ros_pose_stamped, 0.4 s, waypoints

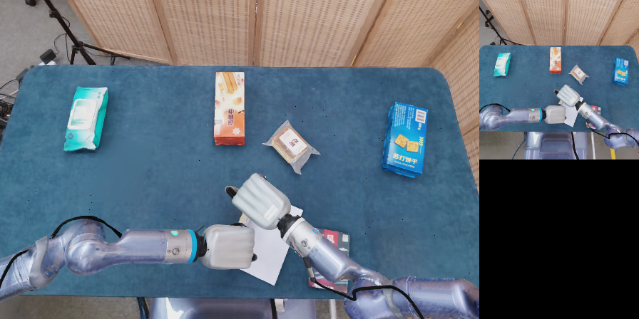R 407 -41 147, 15 31 -94, 43 83 34, 41, tips -28 88 121, -46 125 146, -40 75 88, -58 70 83, -71 71 70. L 293 -2 133, 1 8 -100, -10 -99 -8, 40, tips 3 91 122, 20 129 147, 25 77 92, 37 78 76, 51 81 62. Camera 221 -24 843, 37 0 -93, 2 -100 0
right_pose: {position: {x: 0.4074, y: -0.0414, z: 0.1474}, orientation: {x: 0.233, y: 0.957, z: 0.169, w: 0.036}}
right_gripper: {position: 0.0413}
right_thumb: {thumb_x: -0.0281, thumb_y: 0.0879, thumb_z: 0.1213}
right_index: {index_x: -0.0456, index_y: 0.1247, index_z: 0.1456}
right_middle: {middle_x: -0.0401, middle_y: 0.0749, middle_z: 0.0884}
right_ring: {ring_x: -0.0578, ring_y: 0.0700, ring_z: 0.0833}
right_little: {little_x: -0.0711, little_y: 0.0709, little_z: 0.0701}
left_pose: {position: {x: 0.2927, y: -0.0020, z: 0.1330}, orientation: {x: -0.998, y: 0.048, z: -0.001, w: 0.039}}
left_gripper: {position: 0.0404}
left_thumb: {thumb_x: 0.0030, thumb_y: 0.0907, thumb_z: 0.1225}
left_index: {index_x: 0.0200, index_y: 0.1290, index_z: 0.1470}
left_middle: {middle_x: 0.0246, middle_y: 0.0769, middle_z: 0.0919}
left_ring: {ring_x: 0.0373, ring_y: 0.0782, ring_z: 0.0762}
left_little: {little_x: 0.0510, little_y: 0.0812, little_z: 0.0625}

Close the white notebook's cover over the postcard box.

right_pose: {position: {x: 0.3964, y: -0.0724, z: 0.1802}, orientation: {x: 0.233, y: 0.957, z: 0.166, w: 0.039}}
right_gripper: {position: 0.0680}
right_thumb: {thumb_x: -0.0304, thumb_y: 0.0826, thumb_z: 0.1271}
right_index: {index_x: -0.0456, index_y: 0.1334, index_z: 0.1464}
left_pose: {position: {x: 0.3049, y: 0.0198, z: 0.1360}, orientation: {x: -0.999, y: 0.042, z: 0.002, w: -0.031}}
left_gripper: {position: 0.0316}
left_thumb: {thumb_x: 0.0026, thumb_y: 0.0922, thumb_z: 0.1203}
left_index: {index_x: 0.0201, index_y: 0.1261, index_z: 0.1466}
